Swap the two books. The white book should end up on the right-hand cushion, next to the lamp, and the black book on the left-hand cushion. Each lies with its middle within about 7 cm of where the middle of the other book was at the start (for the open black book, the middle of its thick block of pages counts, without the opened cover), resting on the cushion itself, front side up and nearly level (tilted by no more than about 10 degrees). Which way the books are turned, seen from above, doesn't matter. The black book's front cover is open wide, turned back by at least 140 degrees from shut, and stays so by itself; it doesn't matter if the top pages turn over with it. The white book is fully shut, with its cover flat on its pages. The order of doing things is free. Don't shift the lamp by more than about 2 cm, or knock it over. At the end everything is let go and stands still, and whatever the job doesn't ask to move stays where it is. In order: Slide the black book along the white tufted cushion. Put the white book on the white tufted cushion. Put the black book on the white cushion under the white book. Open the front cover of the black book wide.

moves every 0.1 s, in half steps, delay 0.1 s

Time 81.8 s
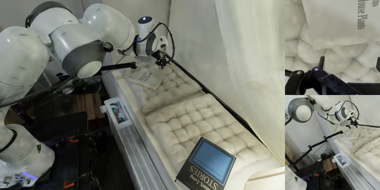C544 R526638461522592532419499559085e453540347

R515522534496486501500
R513520530496488501500
R512520529494490502500
R512520526494490502500
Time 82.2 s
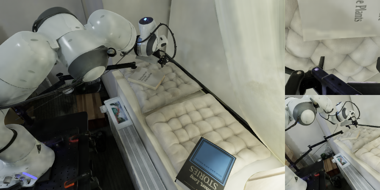C544 R526639466520592534414500552085e454544349

R512522523494492502500
R511522522494492502500
R510522520495492504500
R511522514495496504500
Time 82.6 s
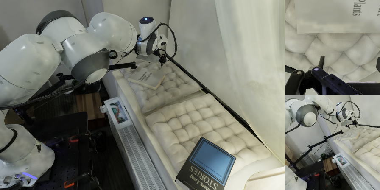C544 R525639469519592535411500547085e455547350

R513520510495498504500
R515520504495502504500
R514518502494502505500
R513518500494502505500
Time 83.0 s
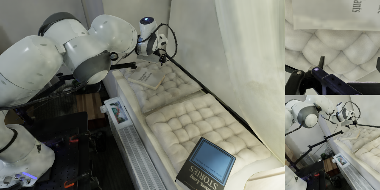C544 R525640471518592536410500544085e455549351

R513518500494502505500
R512512503
R515506504
R515498504
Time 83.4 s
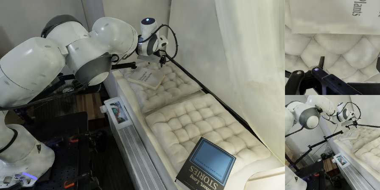C544 R525643470516593533410499544085e455551352

R513494500
R507492500
R502494499
R496496498
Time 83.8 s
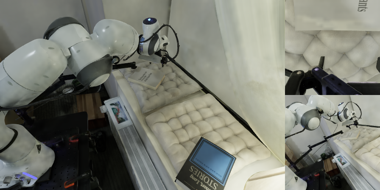C544 R527642471516593533411499545085e456552353

R496500498
R496500498
R496500495
R496500495
R496500495
R496500495
R496500495
R496500495
R498500497
R499498496
R499496496
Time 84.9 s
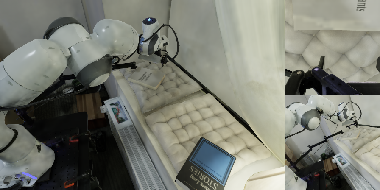C544 R527642471516593533411499545085e455552353

R500496497
R503524488500502497500
R507554480500504497500
R507564480502504496500
R506564485504504495500
R500546487505504496500
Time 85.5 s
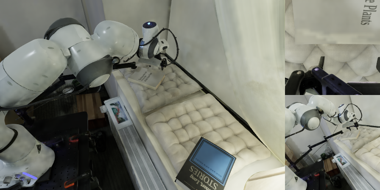C544 R527648468516594531411500545085e456552352

R494530485505504496500
R490516470505502496500
R488508451504502495500
R488500431502502493500
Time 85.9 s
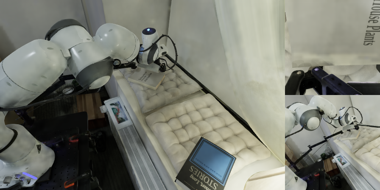C544 R525653464515593533411498546085e457552350

R484500415500502493500
R479502406500502493500
R477500402500500493500
R478498421498500494500
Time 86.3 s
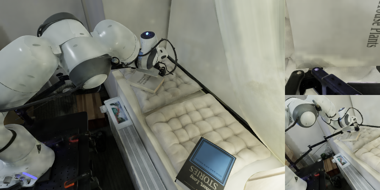C544 R524653456516593533412498547085e457546344

R480498440
R487498470
R495494494501500494500
R503472518502500493500
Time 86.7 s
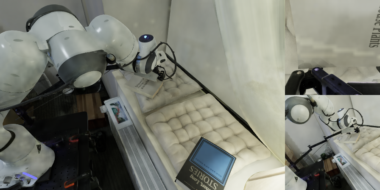C544 R522653445516593532412498547085e456540338

R511452532502500493500
R507408530504502495500
R504370525503506498500
R481370492501522504479
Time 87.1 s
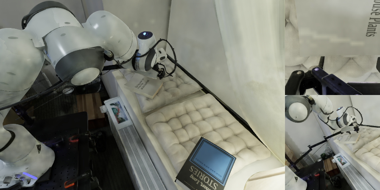C544 R522650446517593533412499547085e455538338

R462386459499536508479
R444418432498544511482
R433444420498546514494
R442464433498536511500
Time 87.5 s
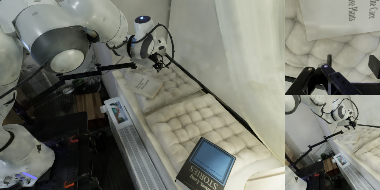C544 R520633444518593532419496559064e449527335

R444466435498538511500
R442462436500540510500
R451464452502534509500
R449458448502536509500
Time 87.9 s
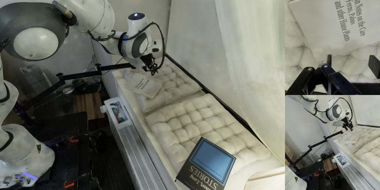C544 R511629432517595527435490575064e439516330

R445454446502540509500
R453460458502534506500
R451456452500536507500
R448454447500538507500
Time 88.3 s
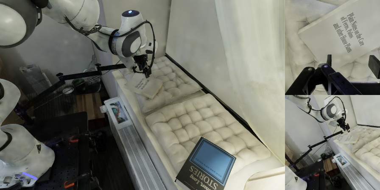C544 R504625423515596524451487586064e430509327

R455458456500532507500
R453456450500534507500
R449454448500538507500
R457458460501532504500
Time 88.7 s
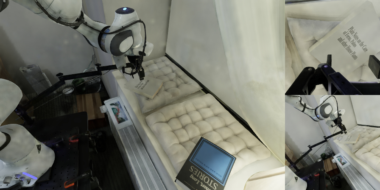C544 R498622416514597522465484592064e421504326

R454458462506534505500
R449460466512536506500
R449468476525536506500
R455474484532532503500
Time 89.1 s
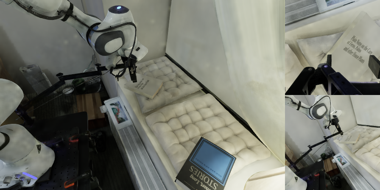C544 R490619408510596524489477597064e405500327

R467482500539526498500
R477488512542522493500
R482496526546516491500
R486502538548514491500
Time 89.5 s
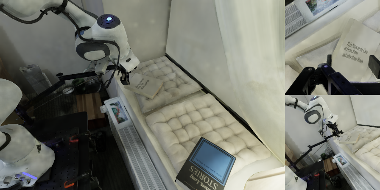C544 R484618405512590542507458590064e393498328

R488506544550510490500
R492508549551510492500
R497512552548508491500
R500514553542506493500
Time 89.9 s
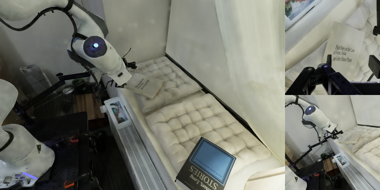C544 R480619408519576562513435575064e392498327

R501516552536502495500
R500508547525498496500
R502504546523496498500
R500502547523498498500
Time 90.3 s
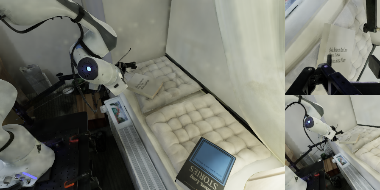C544 R479622410525564572515424563064e397498327

R499502548529498498500
R498506547529500498500
R500506540522498499500
R502504533514496499500
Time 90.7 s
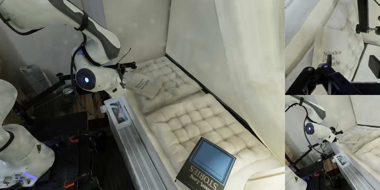C544 R479623413527556579516417553064e399498327

R504498532509494498500
R506496531507494500500
R504494529506494498500
R504494529506494498500
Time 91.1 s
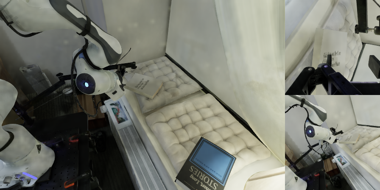C544 R478624413527553580516416551064e401499327

R505496526504496499500
R506498521
R506500515
R503502510
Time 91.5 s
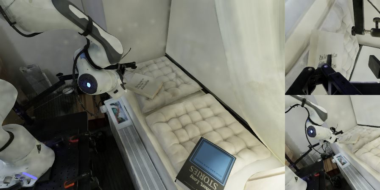C544 R479623416526551582514414549064e403499327

R501502504
hold
hold
R498498497
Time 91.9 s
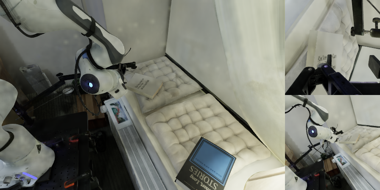C544 R479623417525551582515414549064e405499327

R498498497
R498498497
R498498497
R498498497
R498498497
R498498497
R498498497
R498498497
R498498497
R496500498
R496500498
R496500498
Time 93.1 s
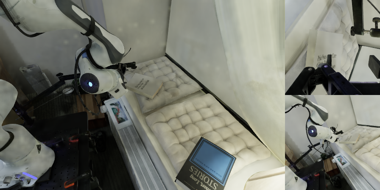C544 R479623417526551582514414549064e404499327

R498502497
hold
hold
hold
hold
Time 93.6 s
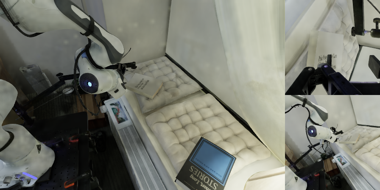C544 R479623417526552582514414550064e404499327

hold
R503526498512502496500
R506552495524504492500
R511578494533504488500
R519600488540506487500
R529610488542508486500
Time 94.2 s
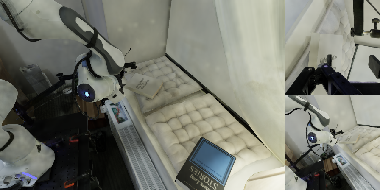C544 R478626417528545585513411543064e407500327

R530614490542508486500
R530616493541510484500
R529614496542510483500
R529592506530508487500
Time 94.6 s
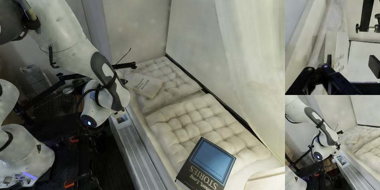C544 R479640414534524591508403522064e433511325

R527570512520504490500
R525542524512500493500
R522514533508496494500
R524502542505496494500
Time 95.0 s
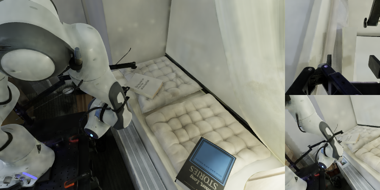C544 R482650414539515591507401513064e448523324

R522500549505494494500
R521504554504496495500
R522512556
R524520555
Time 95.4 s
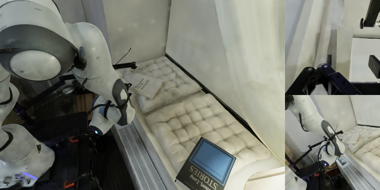C544 R484648420537512592504401511064e449524325

R525522554
R520524540498500501488
R516524525498500501488
R512524513498502501491
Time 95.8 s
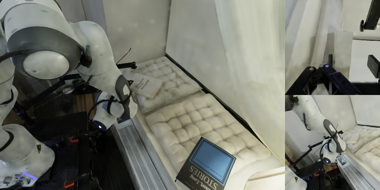C544 R486647427537511592503401511056e450526328

R512522506
R511522504
R509520506
R508518507
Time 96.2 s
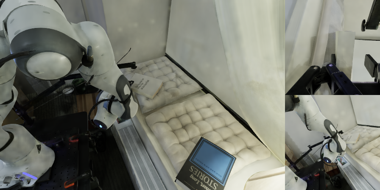C544 R487648427537511592503401511051e450526328

R506514505
R502510503
R501504502
R500500500499498498460
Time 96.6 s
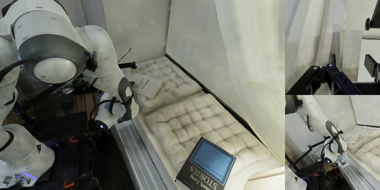C544 R488650428537512592504401511051e452529328

R499498498500498500460
R500498500500500500460
R500496500500500500463
R499500496500500500468
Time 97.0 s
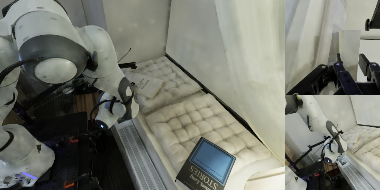C544 R488650428537511592504401511032e452529329

R498502494498500501468
R498502494498500501469
R498502494
R498502494
R498502494
R498502494
R502490489
R502476483
R507458470502502499490
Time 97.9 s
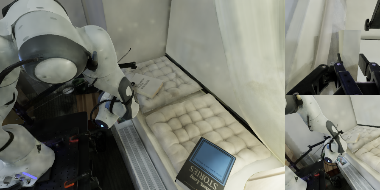C544 R488650429537511592504401511031e452529329

R510442453504502499490
R511428434507506500471
R511414422510506500471
R502422433510504500471
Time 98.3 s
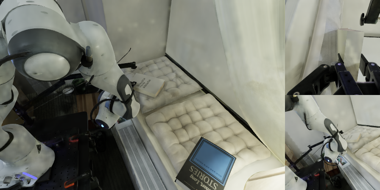C544 R491646425539511591502401511028e450526327

R494434452510502500490
R482446473509498498490
R479452488510496497490
R480456493512494499490
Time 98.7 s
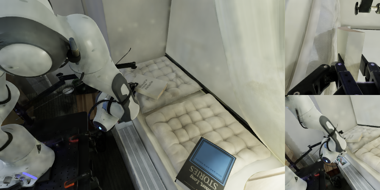C544 R493642419542511590503401511028e446521324

R482456493512496499490
R487462492509496498490
R491472492506498498490
R495482494
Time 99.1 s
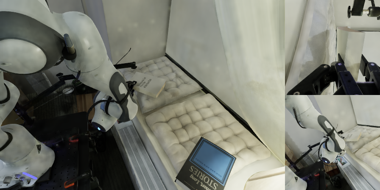C544 R491639419541508591503400507028e445520324

R499492496
hold
R502504503
R502506503
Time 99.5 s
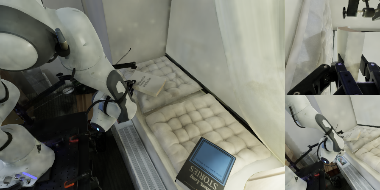C544 R490636418541506591502400506028e443518323

R502506503
R519506478500502500490
R534506452500506500490
R545506434500508500490
R553504418498512501490
R555502414498512501490
R547500420500510500490
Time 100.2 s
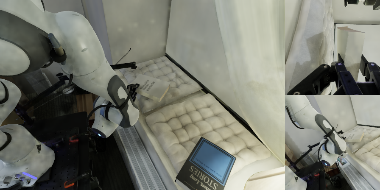C544 R496637409544507589503400506028e443518320

R546496421500510500490
R544496419500510500490
R542496423498510501490
R544494419498510501490
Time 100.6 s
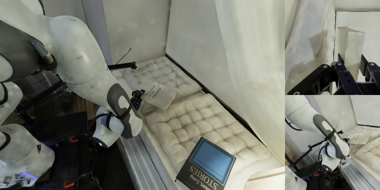C544 R504638397549507587503400506028e443518315

R548494417499510498490
R546494421499510498490
R549496418499510498490
R553498418500510500490
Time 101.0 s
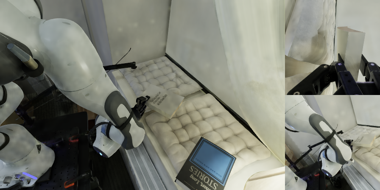C544 R510637385554507584504400506028e442517311

R552498423500510500490
R556498421500510500490
R557498420497510500490
R557500422497508500490
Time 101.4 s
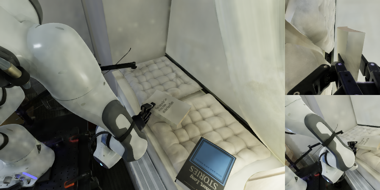C544 R516637373558507581504400505028e442517308

R558504421497510500490
R559510418498510501490
R553514428498508501490
R540540447495506504490
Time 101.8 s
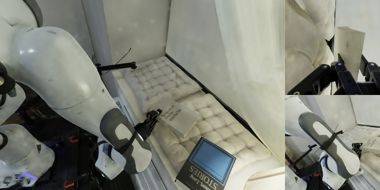C544 R522636363562507578505400505028e442517305

R530564467494504505490
R521572484494502505490
R518570494494500505490
R518556497494500502514
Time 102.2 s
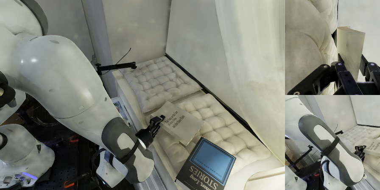C544 R526640356564508577507400505028e444519303

R516542495493500500512
R515532496492500499512
R514526495493500498500
R512526496493500498500
